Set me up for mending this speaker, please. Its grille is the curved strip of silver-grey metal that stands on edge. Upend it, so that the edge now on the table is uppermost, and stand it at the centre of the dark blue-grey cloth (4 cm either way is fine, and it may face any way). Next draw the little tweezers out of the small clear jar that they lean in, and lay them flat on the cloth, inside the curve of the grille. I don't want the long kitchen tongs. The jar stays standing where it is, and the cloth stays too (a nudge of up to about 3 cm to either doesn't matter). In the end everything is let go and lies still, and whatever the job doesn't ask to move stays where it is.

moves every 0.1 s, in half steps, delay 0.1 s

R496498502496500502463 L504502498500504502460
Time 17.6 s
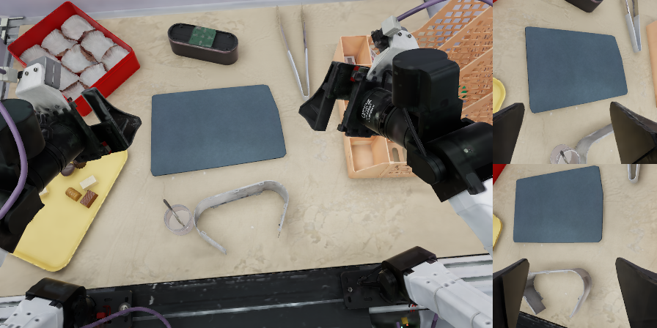C569 R531639329460557572589542516087 L443645325526548584590457496087

R492496503492498505463 L510506495498508506460
R481494507483496511474 L519512489495516510470
R473482510477496516500 L527518486495524516500
R465468514470494524500 L539520481492534522500
R461464513464494530500 L550520475492542524500
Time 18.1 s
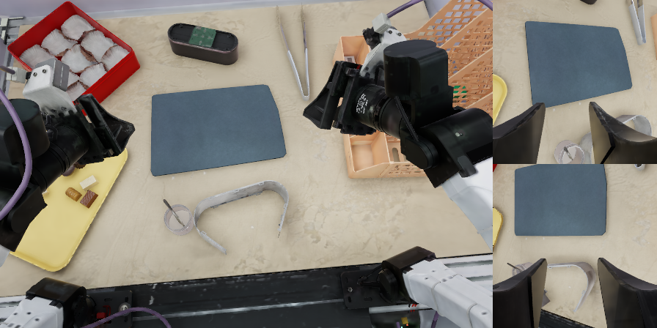C569 R529641330458563566588546513050 L444648323528551581592461493045

R457466509458492531500 L554518474492548526500
R454470505454492533500 L554508476494550526500
R452470501451490535500 L554500478496550526500
R452470499451490535500 L554500476496552526500
R454468499451490535500 L552504474496552526500
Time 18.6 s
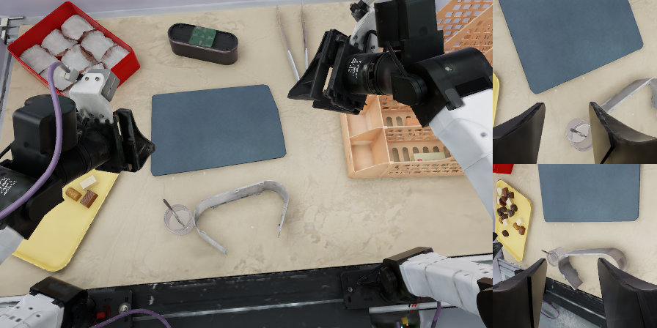C569 R521638334446570547579561501050 L452655318538563567592474472045

R454468497449492535500 L550506473496552526500
R452466497449492537500 L550508473494552526500
R454466497449492537500 L550506475494552526500
R454464497449490537500 L550506475494552526500
R454462497449490537500 L548508473494550526500
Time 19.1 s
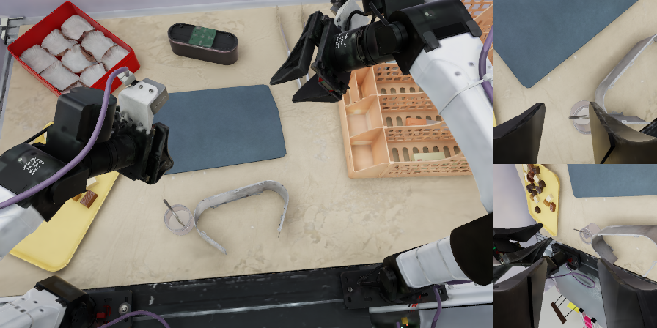C569 R513636337432569524568572485050 L460660314543574551584487447045

R460460495452492533500 L548508471492550526500
R464462494456492531500 L546510471492550526500
R473464490464494526500 L546510473492550526500
R479466490470494522500 L544512471492550526500
R487470489479496517500 L546514471492550526500
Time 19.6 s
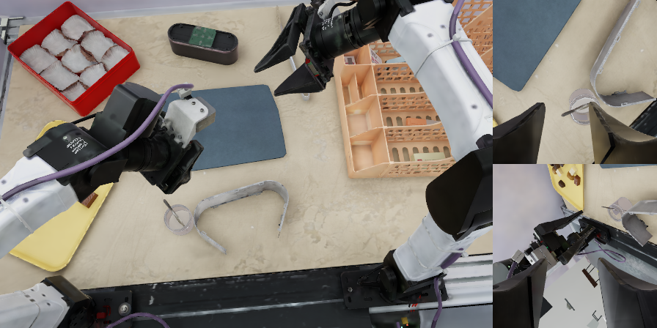C569 R506634339422562505558575469050 L469664309542585533567496426045

R491472491487498513500 L544516471492550526500
R495476490491498511500 L544522471492548528500
R497478492493498510500 L542524473492546526500
R499478492495498508500 L529516482495534520500
R498480494495498508500 L521516487495526514500
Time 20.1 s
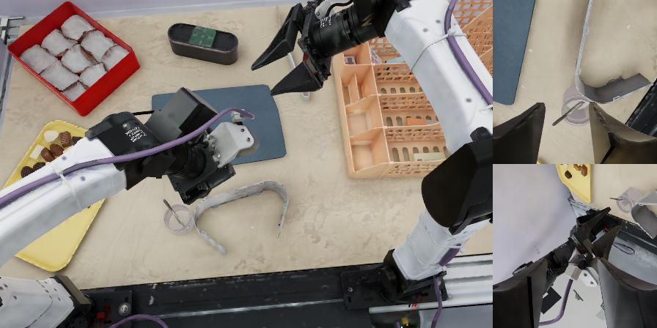C569 R504632338420560502555576465050 L477671304535592516543499410045

R498482496496500506500 L517512491497520512500
R500486498 L521512491499520510500
R502494500 L523512492499518508500
L517506493500514506500
L514502499500510502500
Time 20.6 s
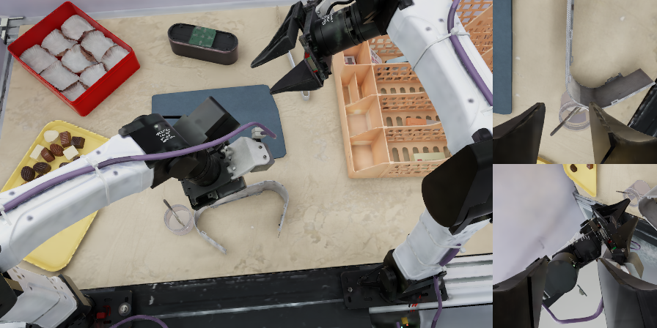C569 R504630337418557500553576464050 L479676302529595509533499406045

L514502501502506500500
L514504501502506500500
L516508501
L516510501
L512508501
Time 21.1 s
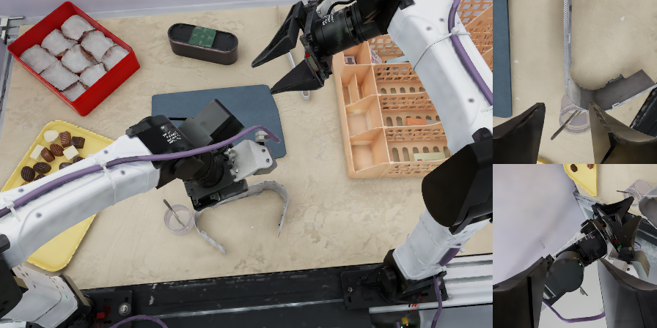C569 R504630337418557500553576463050 L480677302528596509531500405045

L510506499
L508504497
L506504496
L506504494
L504504494
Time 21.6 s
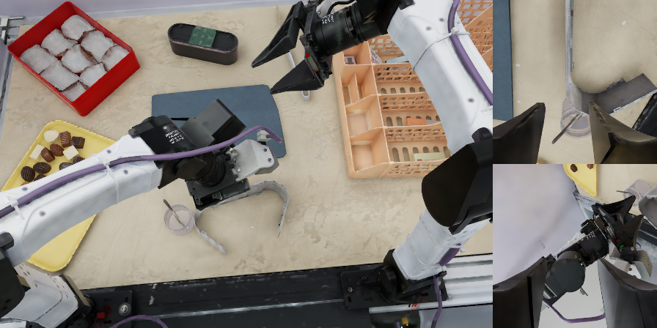C569 R504630337418557500553576463050 L481678303529595510531500405045

L504504494
L502502498
hold
hold
hold
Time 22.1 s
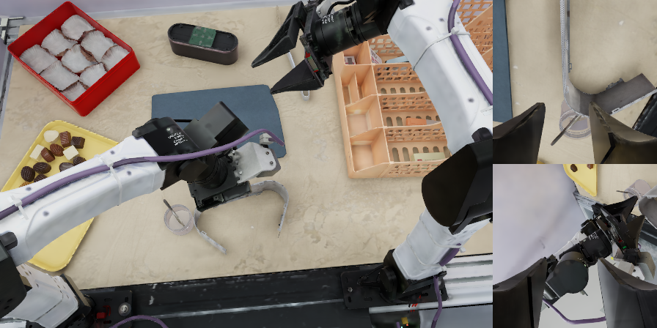C569 R504630337418557500553576463050 L481678302528596509530500404045

hold
L504508500
L506518502
L512538505
L512552505498502500500
L510546503
L512538503
L514528505
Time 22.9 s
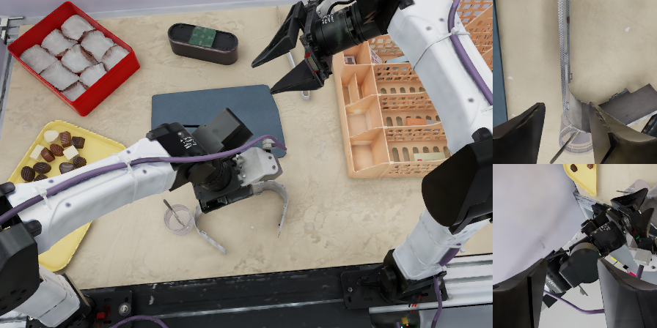C569 R504630337418557500553576463050 L483685303527596508529500404045

L514526503
L512526501
L510524499
L508520501
L508520501
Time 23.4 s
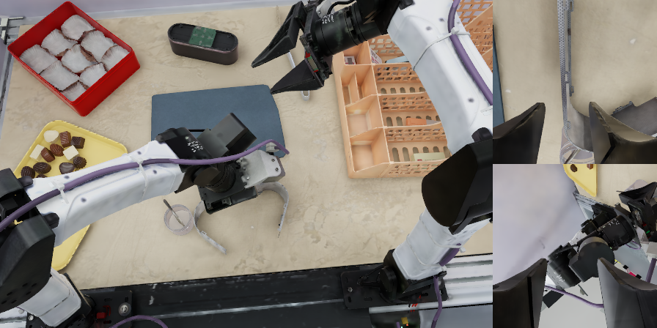C569 R504630337418557500553576463050 L484690304528596508528500404045

L506520498
L504518498
L502514496
L502508496
L500506496
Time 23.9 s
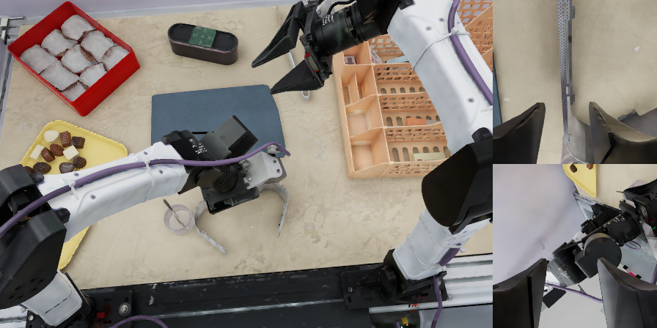C569 R504630337418557500553576463050 L485693305528596509528500404045

L500504494
L498504494
L498504494
L498504494
L500502496
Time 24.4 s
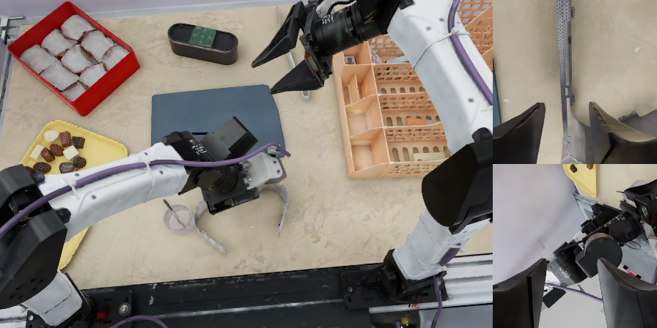C569 R504630337418557500553576463050 L485693304528595509528500404045

hold
hold
hold
L502500500500500498460
L502500500500500498460
L502500498500500498468
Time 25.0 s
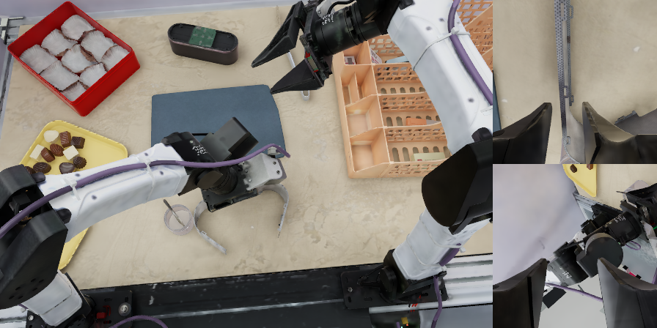C569 R504630337418557500553576463050 L485693304528596508528500404018

hold
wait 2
L502488504
L504478504
L510456507
L513434509
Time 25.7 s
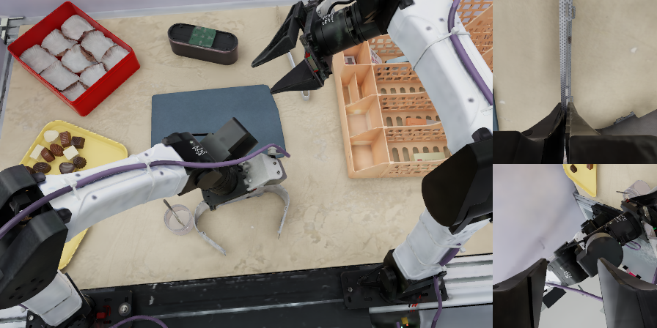C569 R504630337418557500553576463050 L486693304529595507528499404003

L517404515508502495498
L515386521513502489498
L502380522523504482498
L492376526532506476498
L488382529536508472498
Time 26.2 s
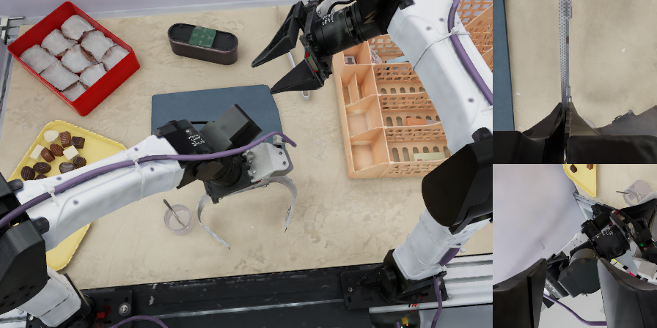C569 R504630337418557500553576463050 L488681305534593511527502404002

L482400533536508472498
L484426531532508478498
L486438535529506480498
L494446532525504482498
L498450528521504483498
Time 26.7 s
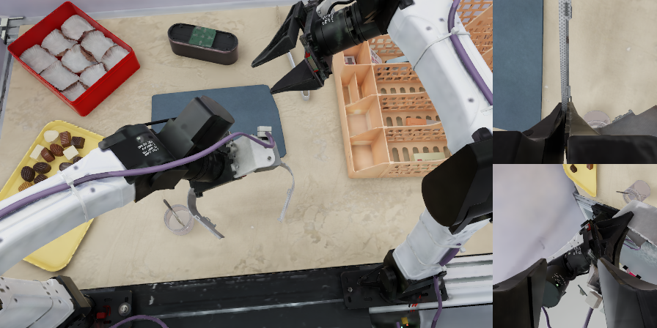C569 R504630337418557500553576463050 L486668308546585524522515404002

L500456524517502485498
L500464522513502489498
L501472518509500491498
L501474514509500493498
L501474514507500492498
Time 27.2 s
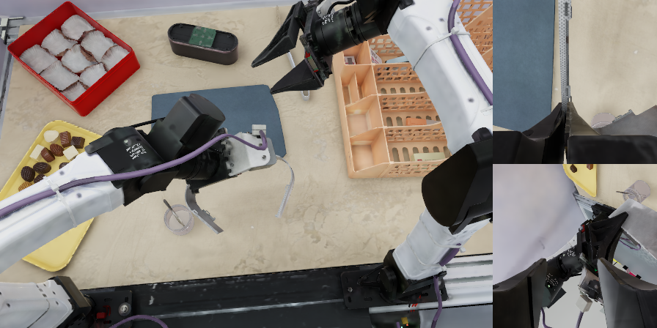C569 R504630337418557500553576463050 L486665309550582528521519404002

L501474514507500492498
L501474512507500492498
L503478510507500492498
L506484506504500494498
L504492504
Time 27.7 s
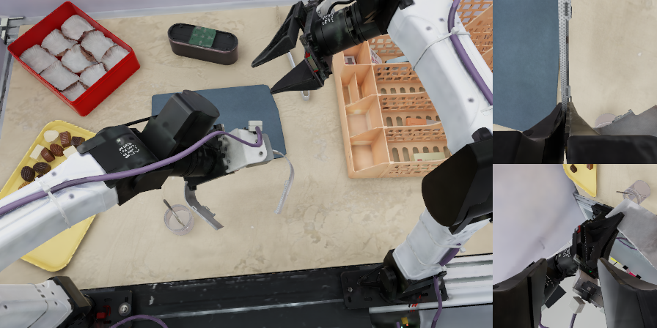C569 R504630337418557500553576463050 L486663311552580530522521405002

hold
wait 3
L500496502502500498498
L498494506506502494498
L495486512513504489498
L491482513519506483498
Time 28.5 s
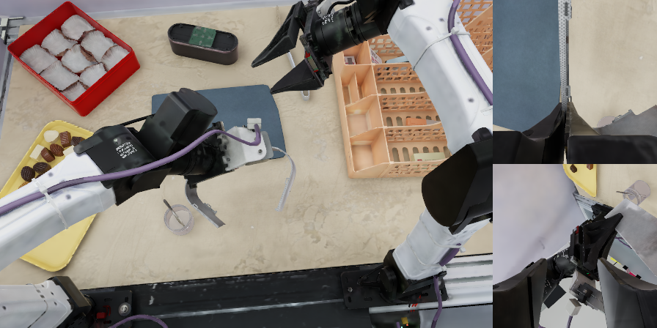C569 R504630337418557500553576463050 L486661312554578531522523405002

L487478515528508478498
L489474519532510474498
L490470523538512471498
L494466528540512469498
L498464530542514467498
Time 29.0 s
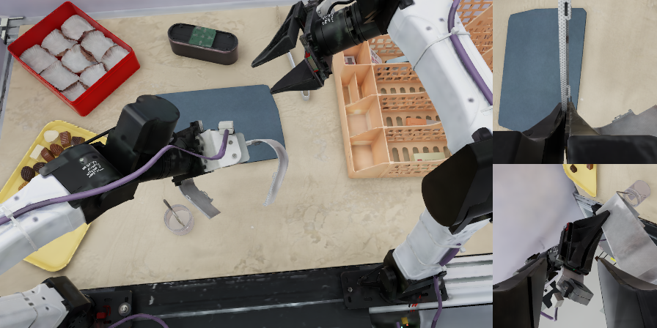C569 R504630337418557500553576463050 L482657315565564541524535409002

L500460530542514467498
L502456530545516465498
L502454528545516465498
R494500496498498502500 L500452526547516463498
R490500493494498506500 L500450526547516463498
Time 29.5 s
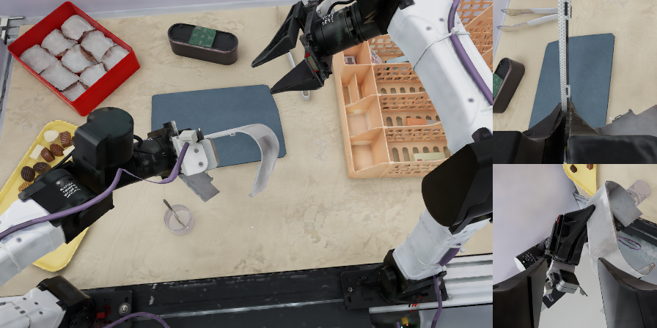C569 R504630337418557500553576463050 L479653321577540550527550418002

R481500487485496509500 L500448524547516463498
R471500480479494513500 L500444522549516463498
R460502471469492518500 L501442520549516463498
R448502462462488523500 L499448520547516463498
R443502454456488527500 L499456516540516467498
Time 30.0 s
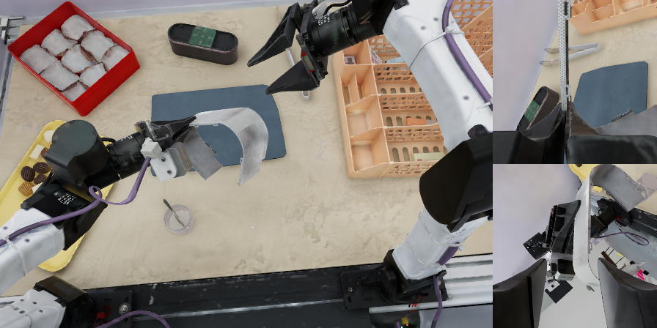C569 R502630336416554496550576458050 L477646327586510551534564431002

R441502454454488527500 L497460512534514470498
R437504457460490525500 L498462504528512476498
R436504463468490522500 L500468500521510479498
R448504472477492516500 L500482496513506485498
R455500479485496513500 L500498496505504490498
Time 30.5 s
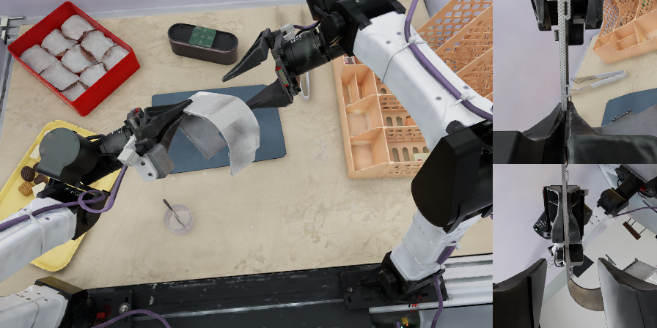C569 R491632330411542482545571445050 L476639330589487544539572442002

R463502485489498509500 L498508498
R467508484491498507500 L498516500494498498498
R471502482494496506500 L498524502490496499498
R477500482496496506500 L498528504488496499498
R481500483496496504500 L498524504488496499498
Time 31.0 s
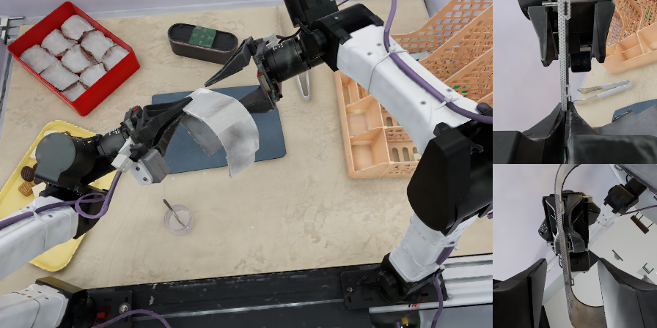C569 R484633329410539480543570442050 L476636329590483541539574445002

R483506483 L498518506490496499498
R481508483 L498508506494496500498
R481512481 L498504504
R485510483 L498504502
R491510485 L500504502
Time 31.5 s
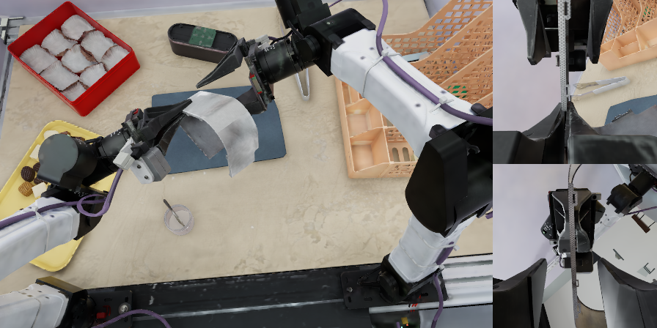C569 R481633328410537479542570443050 L476639330589484543541571443002

R495508488 L500504500
R497508488 L500504500
R499508488
R499506488
R499500492
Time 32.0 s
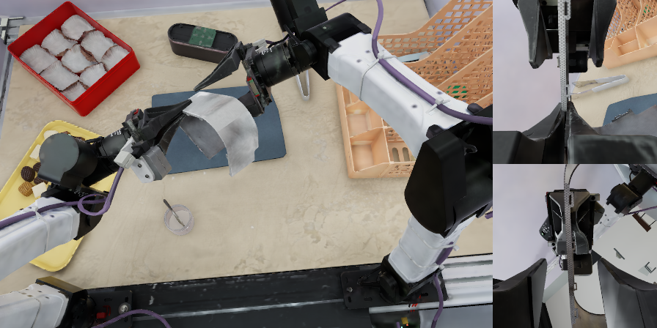C569 R480635327410537479543569442050 L476639330589485544541571442002

R500496494
R500496496 L502496498
R502496498 L502496498
R502494498
R502494498
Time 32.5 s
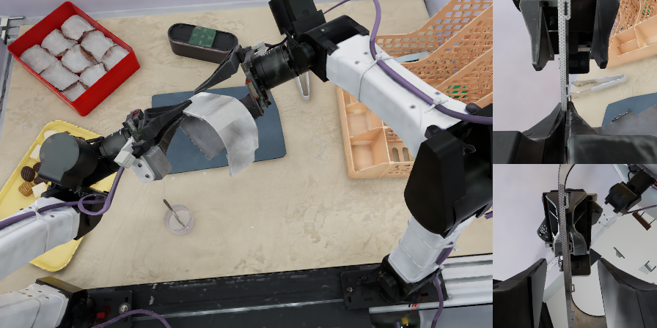C569 R480635326410538478543569441050 L476640330589485544541570442002

R500494498
R500494498
R500494498
R500494498
R500494498
R500494498
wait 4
R500500500500500500460
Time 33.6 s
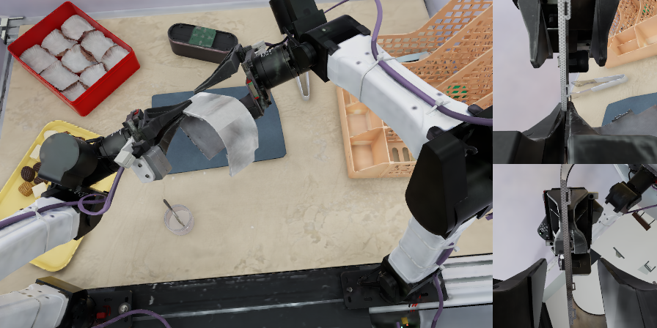C569 R480635326410537478543569442050 L476640330589485544541570442002

R500500500500500500460
R500498500500500500461
R500500500500500500488
R500500500500500500495 L498496502
L498496502
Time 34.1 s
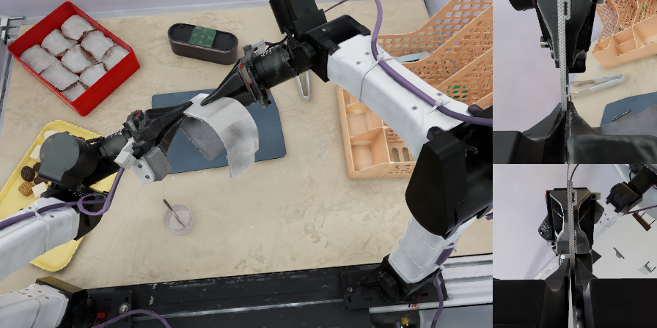C569 R480634327410537478542569442003 L476640330589486543540570441002

L498496502
L498496502
L498496502
L498496502
L498496502
L498496502
L498496502
L498496502
L500496502
L500496500
hold
L498496502
L498496502
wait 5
L500498502502500498528
L500498500502500498528
L500498500502500500524
L504514498496504502500
L504516498494504504500
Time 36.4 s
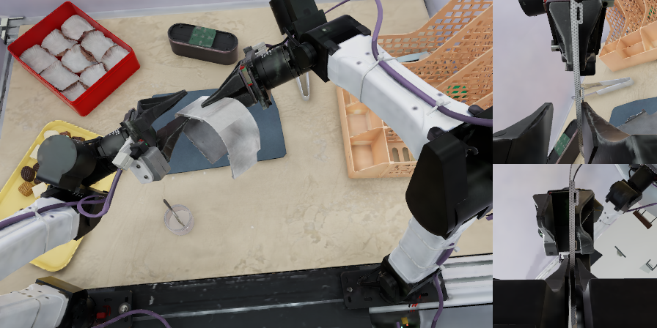C569 R480634326410537478543568441002 L475637330588482544542572445029

L504514498494504504500
L504514496494504504500
R512496507 L493516491494504502500
R523492510506498502498 L479518485494504502500
R531498514514492501498 L460526473493504510500
R533500516522486502498 L444530464493504516500
R527512522530480500498 L447530458494506530500
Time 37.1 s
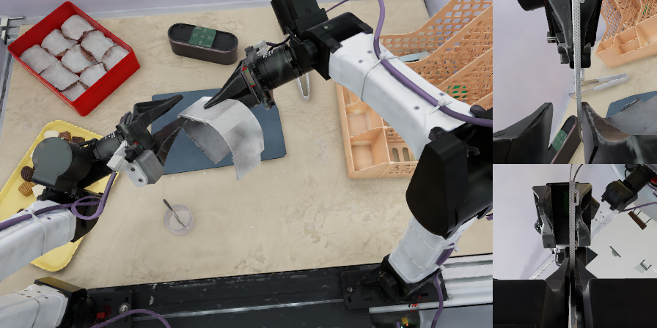C569 R482634325411538477544571445002 L472639329589484544541572444030

R517534521532476498498 L461544455489510541500
R509552517534472494498 L479566456480512551500
R507556515538470495498 L489576463476512556500
R505554514542468495498 L490576469474512558500
R505552514544468495498 L490578469474510560500
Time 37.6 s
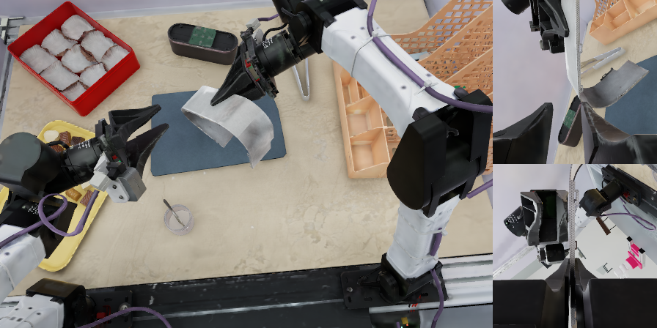C569 R484637329414543473550581469002 L464639323590503543523581447030

R503554514547468493498 L489580463474510560500
R501556510547466493498 L487578459474510560500
R499556510547466493498 L487572455476510560500
R499556512545466493498 L489566455478510561500
R501558514545468493498 L487566457478510561500
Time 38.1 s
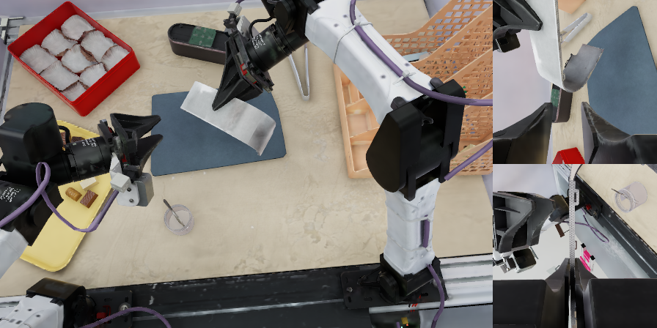C569 R483643331420552470554584503002 L462646321585535540495581441030

R501558516545468493498 L483564457478510561500
R501558516547468491498 L479558458480508561500
R499556518547466493498 L479554458482508561500
R499556520547466493498 L477550458482508561500
R498558522547466493498 L475548460482506561500
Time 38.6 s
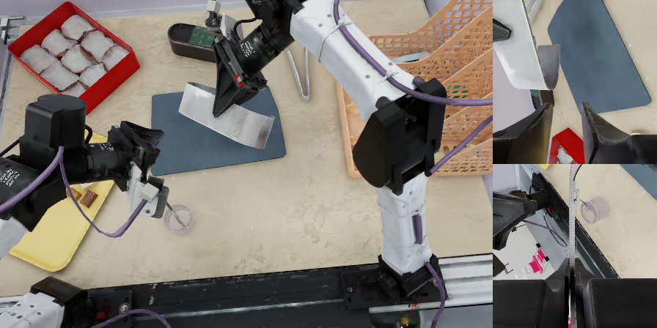C569 R483650332427562471552578536003 L461652317570563534466570438030

R500560522547468491498 L473546460484506561500
R500558524547468493498 L471544460484506561500
R498558528549468493498 L469542460484506561500
R496560530550466496498 L466538464486504561500
R496562530551466494498 L467538462486504561500
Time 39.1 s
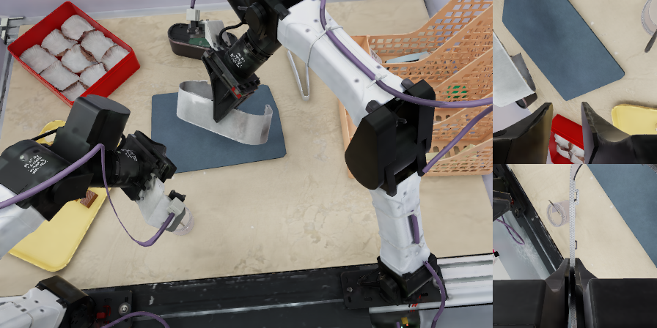C569 R482657334434571475543563564003 L459658313546585527443551436030

R496562528551466494498 L467538462486504561500
R496554532552468496498 L465538461486504561500
R496548532554468498498 L463538461486502561500
R496538534556468500498 L463540459488500559500
R493526538560468502498 L463542459488500559500
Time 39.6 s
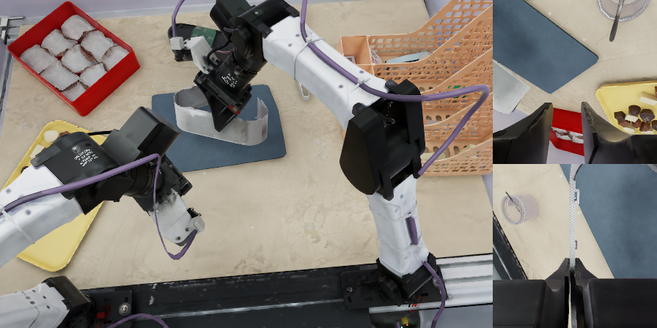C569 R482669335442579479530545584003 L457665309516596522426527438030

R491522539562466504498 L465548459490500553500
R489526541562466504498 L467552462491498549500
R489540541560468504498 L470550464492498535500
R489548543558470504498 L468550464490496527500
R489534539546478503498 L468540468491496519500
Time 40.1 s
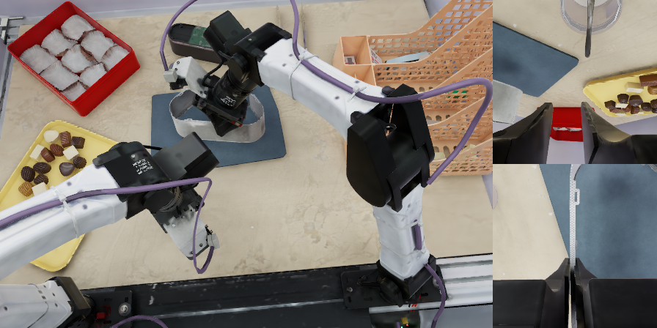C569 R482679336446583488510521597003 L457673305494598520420507440030

R487524541538486505498 L476524476493496514500
R485516539532492508498 L481516479493498512500
R490520533524496506498 L481514479491500511500
R492520526520496505498 L480514477491500511500
R490510525518498505498 L478514476491500511500
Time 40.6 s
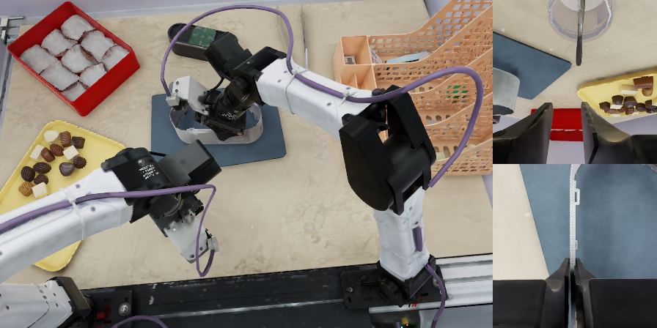C569 R482687338447584494502508600003 L456675305491598520421506439030

R490512523516498505498 L481512479491500511500
R493512520514500503498 L483508483493500510500
R493512520512500503498 L487504489493500508500
R495514518510500503498 L490500493
R495516516508500501498 L494498496
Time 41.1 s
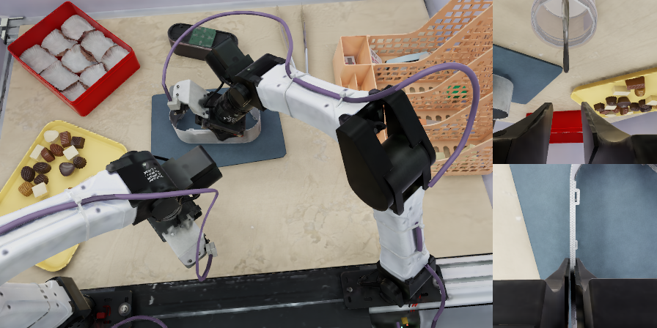C569 R481690339445584497500504600003 L454677302487598517421500439030

R497514514508500501498
R497512514506500500498
R499512512506500500498
R497510512506500500498 L504498502
R497510512 L504498502
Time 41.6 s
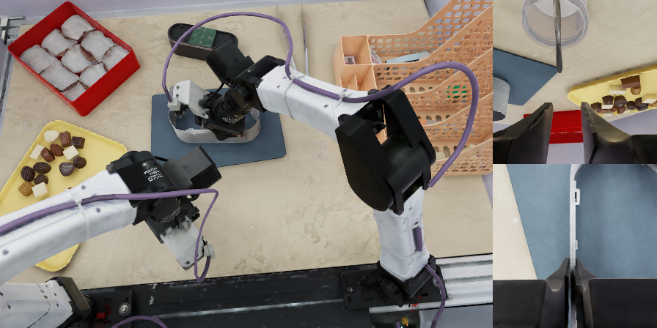C569 R480690340445583498500503600003 L453677302485598516421498439030

R499510512 L504498502
R499510510 L504498502
R501510508 L504498502
R502508504 L504498502
R502506502 L504498502
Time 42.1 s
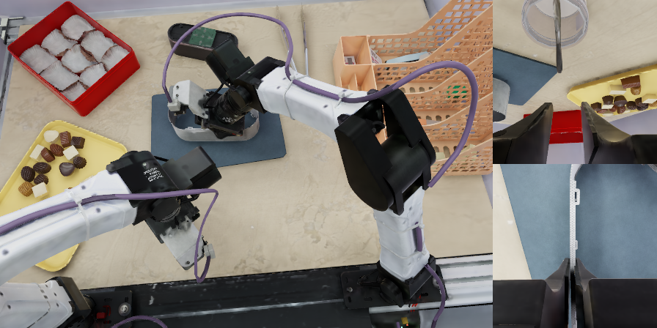C569 R480691341444583500500500600003 L453677302485598516421498439030

R502508500 L504498502
R502506500 L504498504
R502506498 L504498504
R502506498 L504498504
L502498504
